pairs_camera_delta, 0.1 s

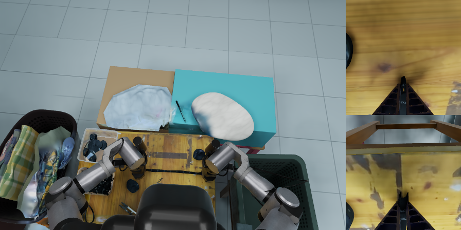R 142 276 1274, -10 41 91, -3 91 -42, 9. L -136 261 1282, 7 42 91, 7 -91 41, 9. Camera 1286, 0 -42 -91

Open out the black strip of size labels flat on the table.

R: position x=+2 y=+0 z=+1 rotation rx=-0.1 ry=+0.5 rz=-0.1 grip=-9 | L: grip=-9
